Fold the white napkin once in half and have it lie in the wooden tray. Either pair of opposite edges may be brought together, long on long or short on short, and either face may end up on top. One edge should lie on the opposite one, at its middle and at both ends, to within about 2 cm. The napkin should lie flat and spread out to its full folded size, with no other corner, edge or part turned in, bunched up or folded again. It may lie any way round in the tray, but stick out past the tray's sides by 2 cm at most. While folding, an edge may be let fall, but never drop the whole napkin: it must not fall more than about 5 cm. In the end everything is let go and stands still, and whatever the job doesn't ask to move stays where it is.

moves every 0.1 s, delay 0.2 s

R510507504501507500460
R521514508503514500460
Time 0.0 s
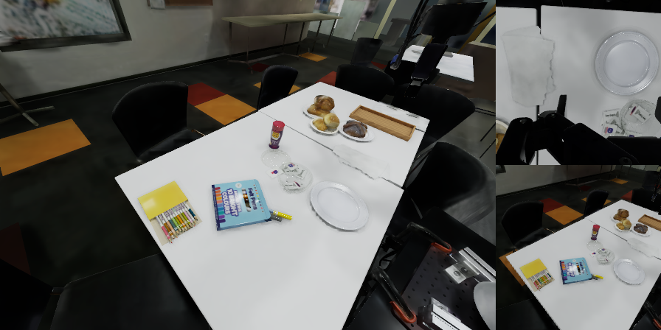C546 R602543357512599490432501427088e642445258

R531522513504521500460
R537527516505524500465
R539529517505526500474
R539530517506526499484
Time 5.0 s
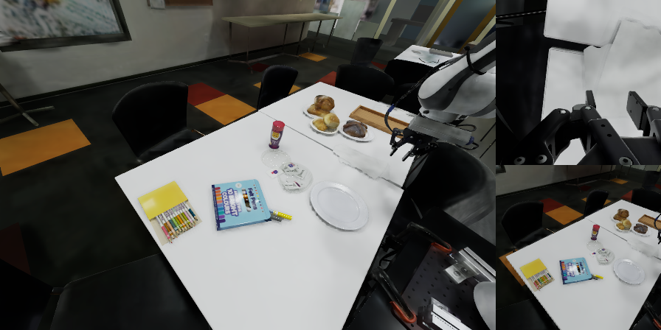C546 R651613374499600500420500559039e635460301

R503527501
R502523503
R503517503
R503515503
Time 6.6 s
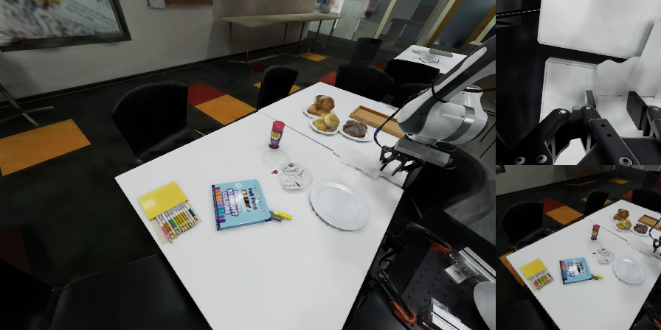C546 R652629374499600500420500560037e636469313

R505509496499499499473
R502510495499499499483
R500510496499498499492
R499509496499498499492
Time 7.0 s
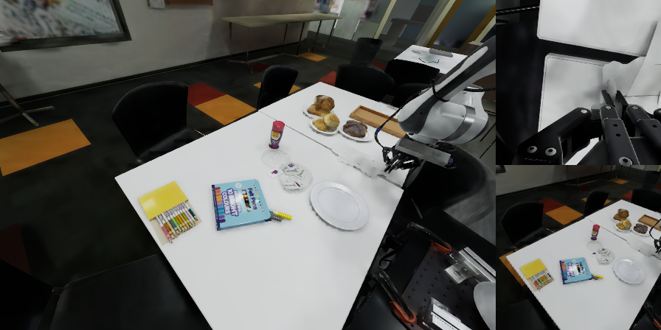C546 R653628375499600501420499560009e636470313

R499509496499498499492
R499508496
R499508496
R499508496
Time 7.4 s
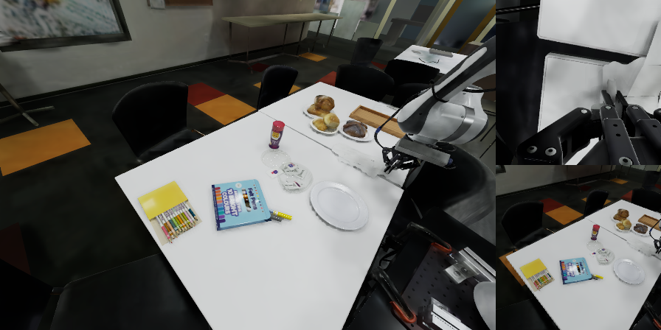C546 R653629375499600501419499559009e636469313

R499508496
R499508496
R499508496
R499508496
R499508496
R499508496
R499508496
R499508496
R499508496
R499508496
R499508496
R499508496
R499508496
R499508496
R497493496499500500492
R494477497499501500492
R492456500499504500492
R489436502498507500492
R488419507499513500492
R490430503499510500492
R492428503499513501492
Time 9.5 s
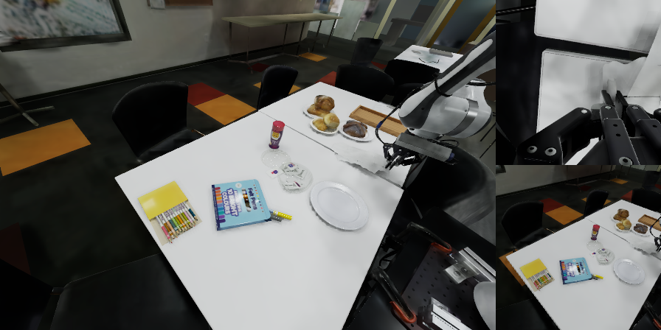C546 R652620378500600501422500563009e634465308

R497432503499518500492
R500431506498522500492
R501433509499525500492
R502438511499526500492
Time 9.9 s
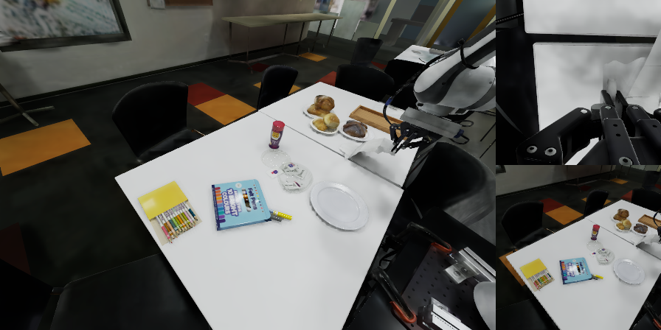C546 R650602382500600502433499575009e633458298

R507445511499527500492
R512451512498527499492
R516457513498527499492
R519460515498527499492
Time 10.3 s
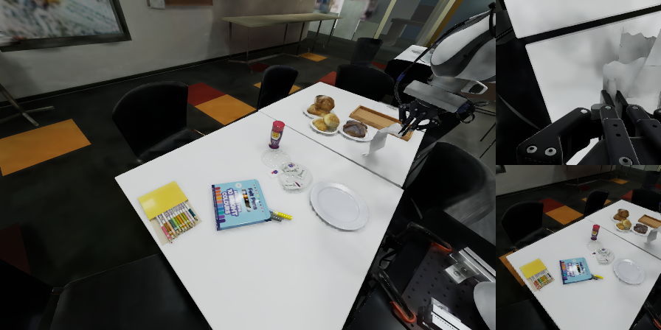C546 R651589388499600503452497588009e634454292

R521464516499527499492
R522467517499527498492
R522472519498528498492
R522477521498528498492
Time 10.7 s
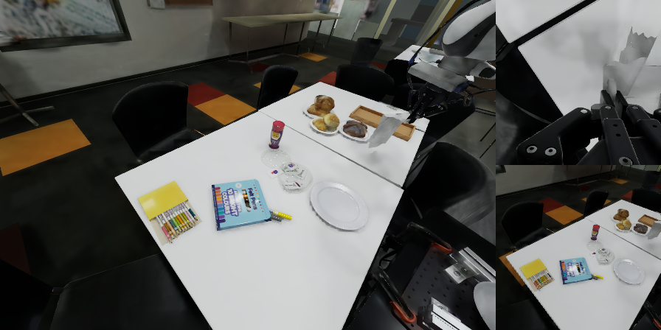C546 R657579395499600504480496598009e635454292

R522483523498528498492
R521488525498528499492
R519492528499528500492
R518494530499529500492
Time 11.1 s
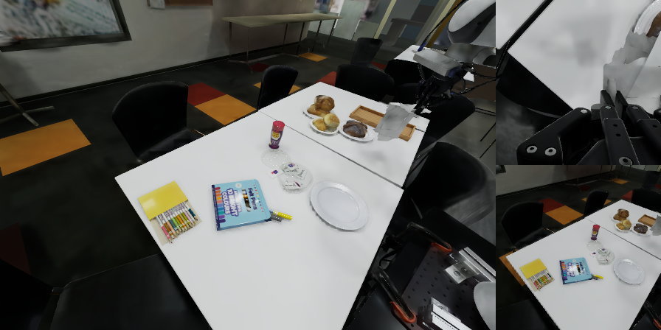C546 R663574402502600505506495600009e635456296

R518494533499529500492
R517494534499529500492
R515493534499527500492
R514493531499524500492
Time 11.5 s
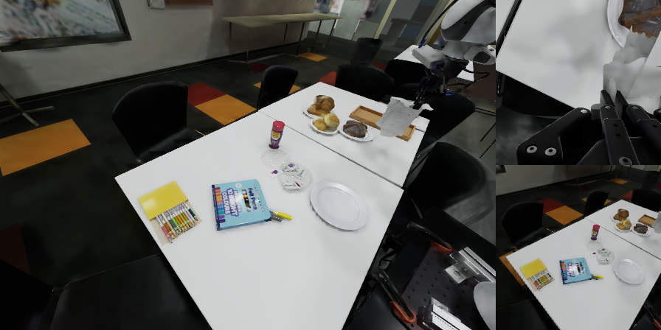C546 R667575411503600506533494594009e633461303

R512492527499520500492
R509491519499515500492
R507490515499513500492
R506489512499511501492
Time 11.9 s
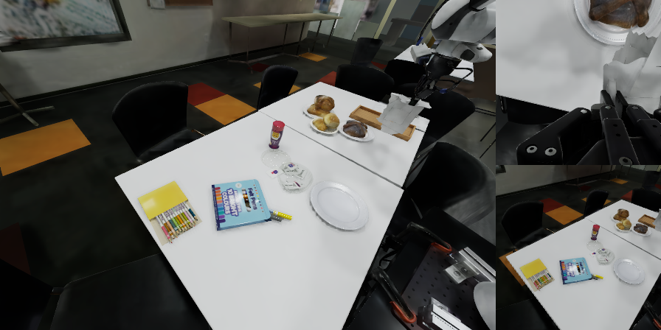C546 R670576420504600506550493586009e632467310

R505488510499510501492
R505488509500510501492
R505488508499509501492
R504488508499509501492
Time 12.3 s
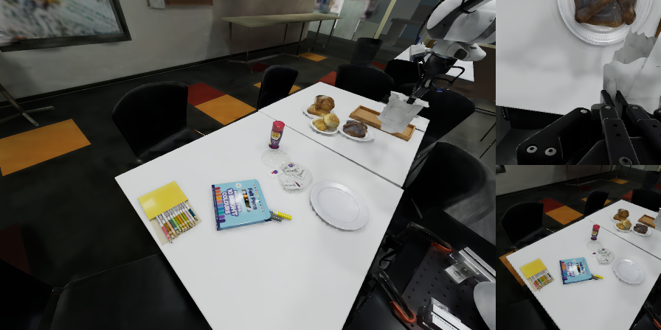C546 R671576423505600506556492582009e632470313

R504488508499509500492
R504488505499507500492
R503488502499505500492
R502488500499504501492
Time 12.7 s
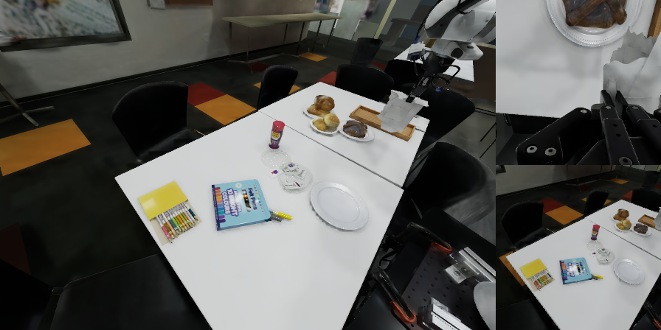C546 R672576426505600506561492579009e632472315

R502487498499504501492
R502487497499503501492
R502487497499503501492
R501488497
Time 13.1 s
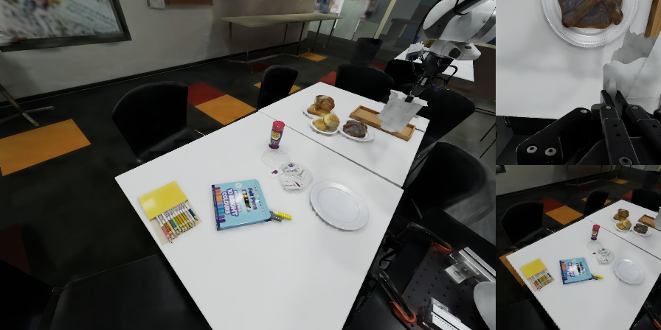C546 R672576427505600506562492578009e632473316

R499491498
R498494497
R497497497
R497498497
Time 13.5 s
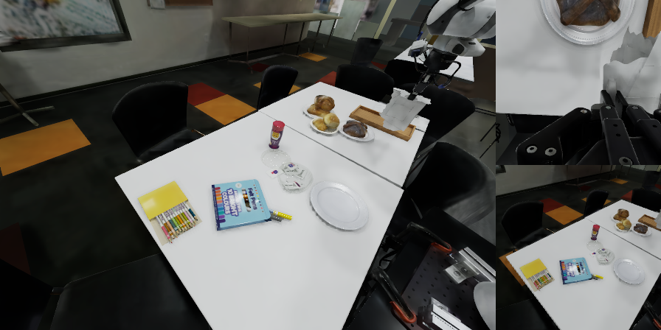C546 R673573427505600505564493576009e632472315

R497499497
R498500497
R499501497
R500501497
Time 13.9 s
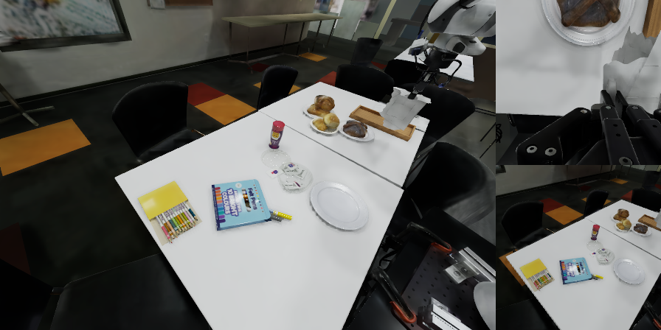C546 R673573427505600505564493576009e632472315

R501501498
hold
hold
hold
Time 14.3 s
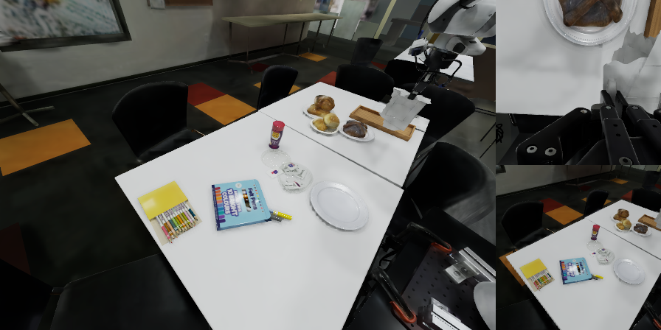C546 R673573426504600505564493576009e632472315

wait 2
R508512506500501500492
R515524511500503500492
R524532519500503499492
R532538528501503498492
R527532529
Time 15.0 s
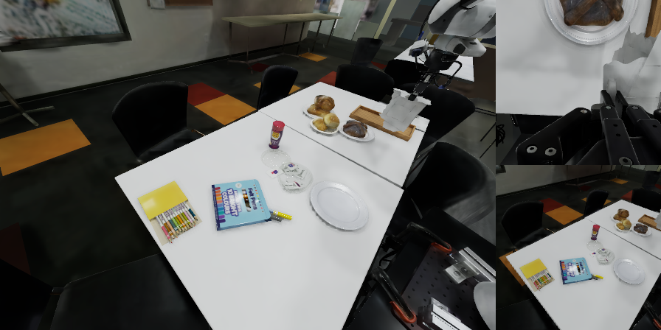C546 R674575425504600504566494575009e633474316

R528527536503500498492
R529522542504498497492
R523516538503498498492
R526517540504498497492
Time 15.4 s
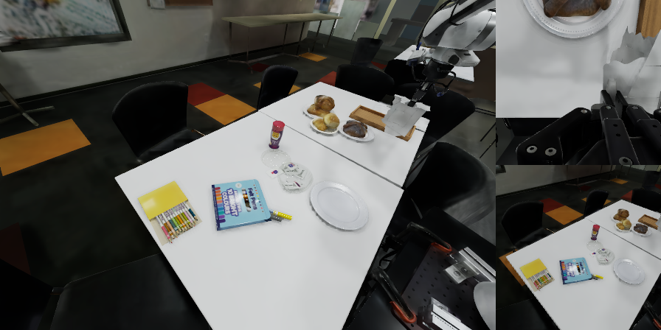C546 R681582430506600505568492573009e635479321

R529520542505498496492
R524519537504497497492
R526525539505497496492
R527530540506497495492
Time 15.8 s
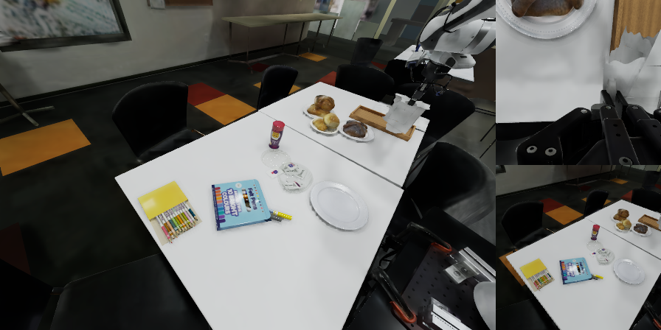C546 R689584438510599509568487572009e638486326

R523528536506497496492
R523533535507498495492
R524537536508498494492
R518531530507498495492
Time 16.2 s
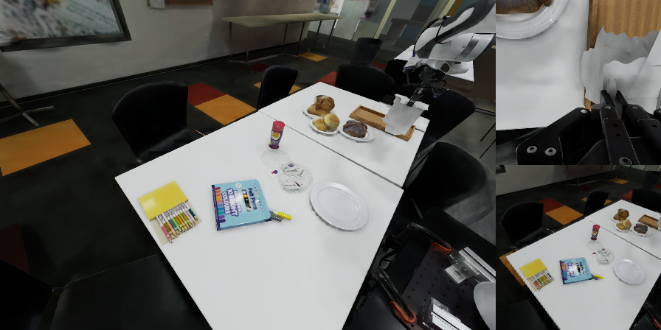C546 R695589445514598513567481572009e641494330

R518536530508498494492
R519539531509498493492
R520543531511499492492
R520547530511499491492
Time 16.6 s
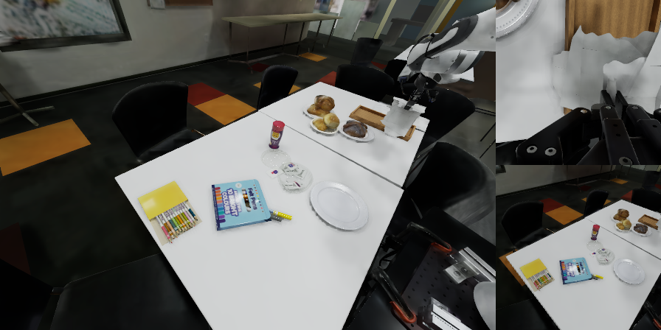C546 R701596451521596520564471571009e642502333

R521545530512500491492
R520539530511499491492
R517529525509499493492
R517521524508499493492
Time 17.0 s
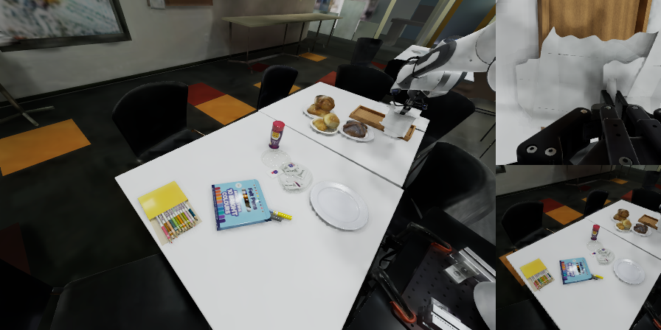C546 R706606457529591529561459568009e643512335

R516516523507500494492
R514513522507500494492
R512513520506499495492
R511514518506499496492
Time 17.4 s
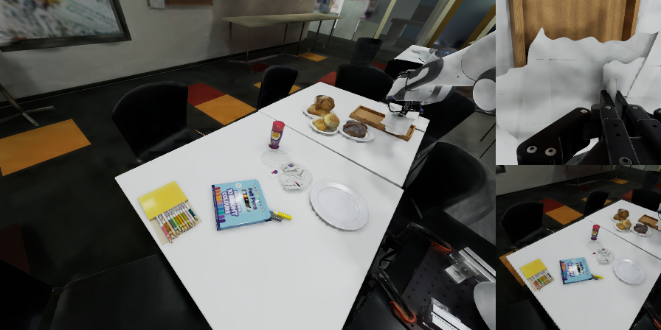C546 R711610462536586536558449564009e645520336

R510514516505499496492
R510514515505499496492
R509513515505499495492
R509513514505499495492
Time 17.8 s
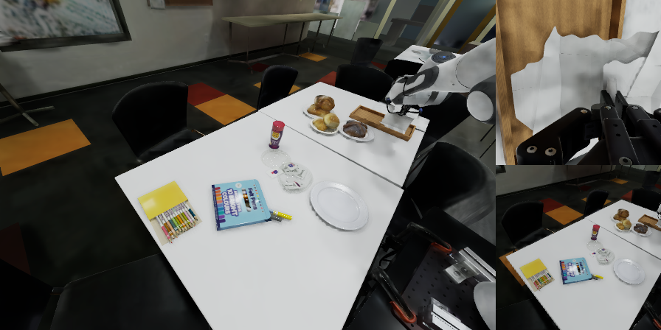C546 R714610465538584539556445562009e647525336

R506513511504498496492
R504513509502498497492
R503512507
R502511506
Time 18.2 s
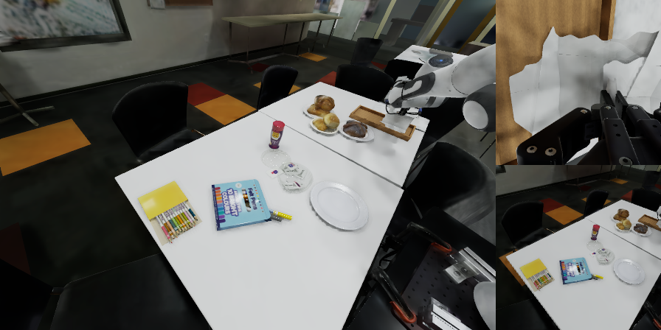C546 R716611467541581542554441560009e648529336

R502511505
R502512504
R502510503
R500505505
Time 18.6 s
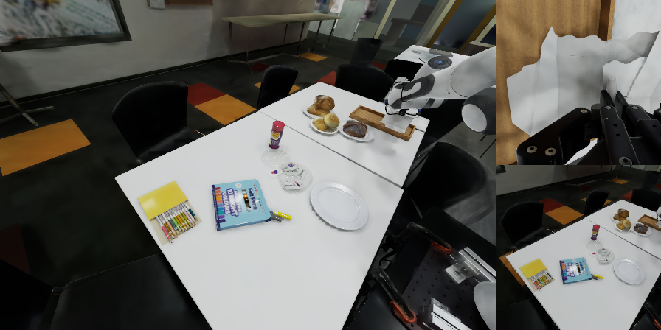C546 R716613468542580543554441560009e649531336

R497498506
R495494506
R496494504
R498496501
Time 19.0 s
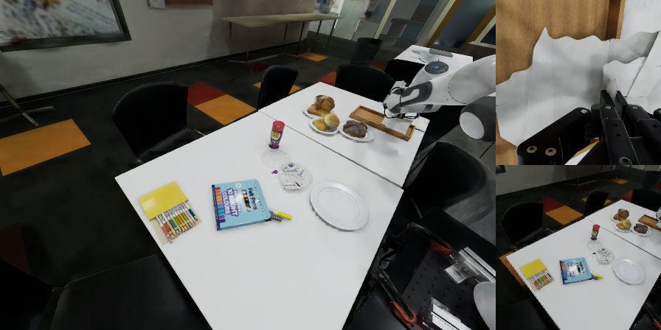C546 R717615469542580543553440560009e651534335

R500499498
R501500497
R501501497
R501500497
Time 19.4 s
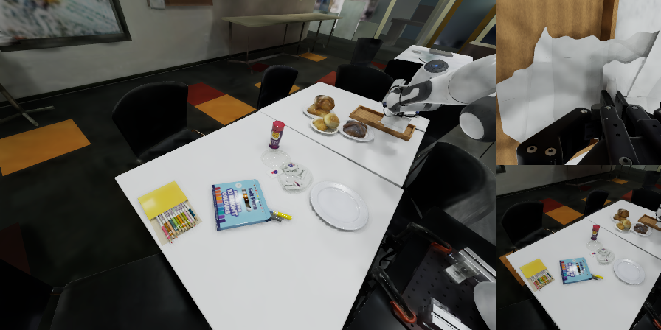C546 R716614470542579544552439560009e651534335

R500500497
R500500498
hold
hold
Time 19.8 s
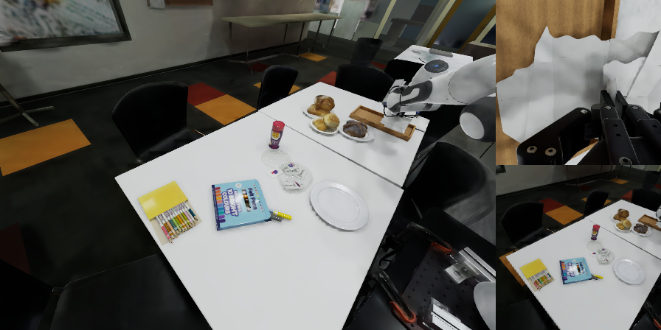C546 R716614469542580544552440560009e651534335

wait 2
R499505498
R498512497499500501492
R493513493497500503492
R489512491496500505492
R483508488494500507492
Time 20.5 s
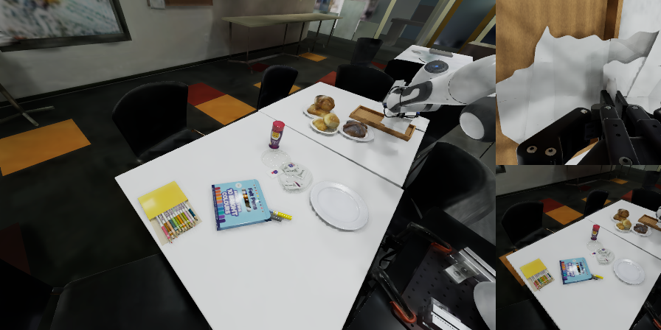C546 R717615468542580543553440560009e651534335

R480503485493499508492
R477499482492499509492
R475498480491498510492
R474500478490498511492
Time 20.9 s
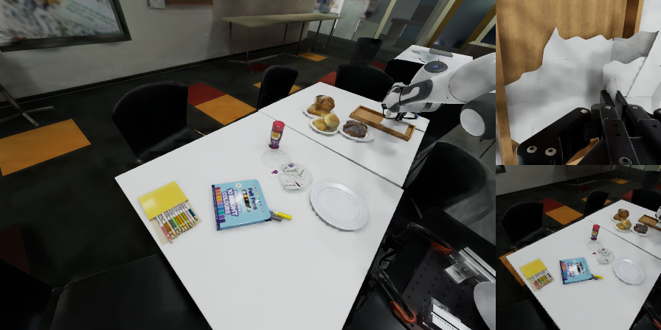C546 R714618465538585537557447563009e649531336

R474503477490498512492
R475506479491498511492
R478508481492498510492
R482507486494498509492
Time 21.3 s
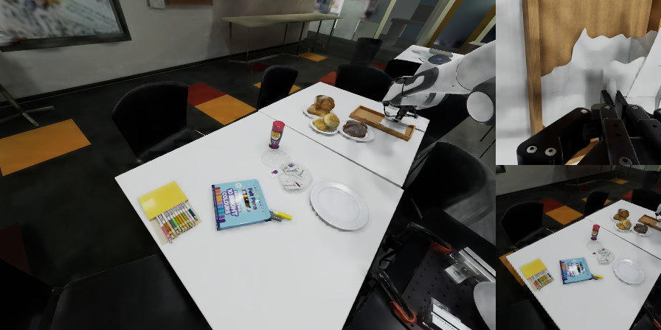C546 R709618460532590529561457567009e648525336

R486509490496498507492
R489509494498498506492
R491510496498498506492
R492508498499498506492
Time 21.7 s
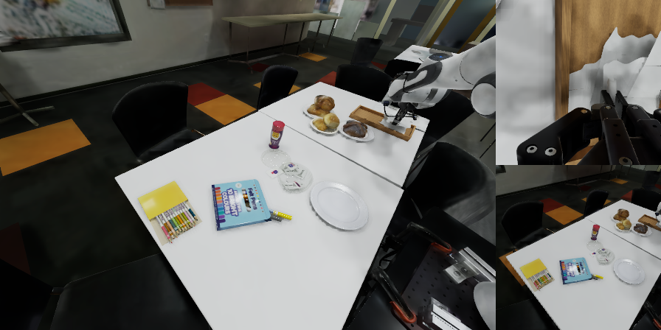C546 R705620455526594523563465570009e647522336

R494508501500498506492
R496509504500498506492
R497509505500498505492
R498507507501498505492
